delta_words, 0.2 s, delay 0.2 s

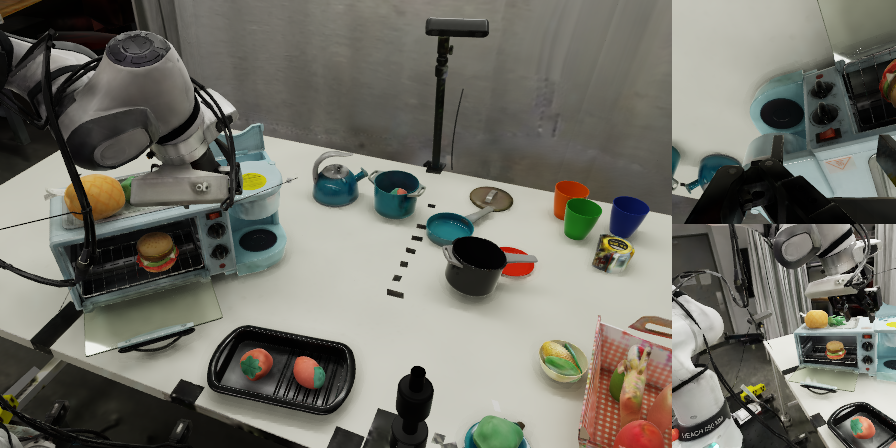R -219 515 743, 3 92 40, -100 3 0, 70. Camera 783, 0 60 80, 100 0 0

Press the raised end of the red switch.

R left 2 down 40 away 20 tipaway 7 cw 2 tipleft 2 close 54
